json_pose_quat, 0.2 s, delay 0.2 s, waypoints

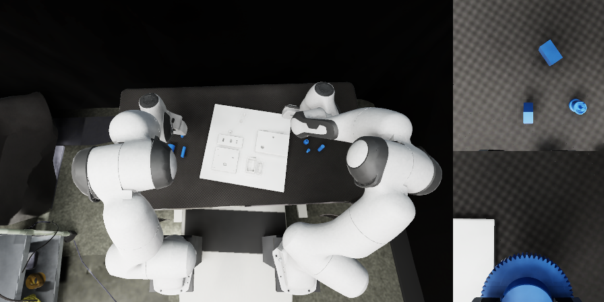R 568 -313 70, 1 2 -100, -16 -99 -2, 32. L 514 303 79, 0 0 -100, -19 -98 0, 28. Camera 48 29 1173, 32 0 -95, 0 -100 0
{"right": {"position": [0.568, -0.313, 0.070], "rotation": [0.011, -0.997, 0.082, -0.006], "gripper": 0.032}, "left": {"position": [0.514, 0.303, 0.079], "rotation": [0.001, 0.996, -0.094, 0.000], "gripper": 0.028}}

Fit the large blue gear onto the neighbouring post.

{"right": {"position": [0.573, -0.245, 0.078], "rotation": [0.000, -0.996, 0.091, 0.002], "gripper": 0.000}, "left": {"position": [0.514, 0.303, 0.078], "rotation": [0.002, 0.995, -0.095, 0.000], "gripper": 0.030}}
